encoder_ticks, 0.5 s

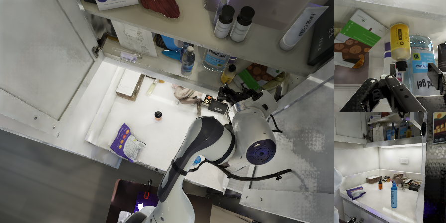R joints -56 -11 26 -83 34 114 -39, 594 -178 671, 76 9 -64, -12 99 0, 50. Camera 224 -11 1433, 29 6 -95, 19 -98 0
1412,1921,2342,1109,2436,3342,1602,50

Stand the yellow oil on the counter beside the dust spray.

1406,1933,2348,1124,2432,3335,1606,50
